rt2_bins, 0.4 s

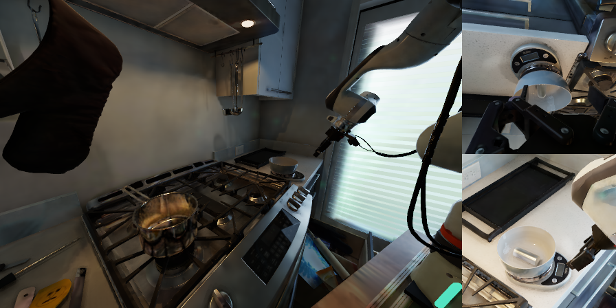R 534 -217 184, 44 27 -86, -52 86 0, 89. Camera -5 549 426, 87 -41 -29, -43 -90 0

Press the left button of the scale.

0 128 128 128 128 128 128 1
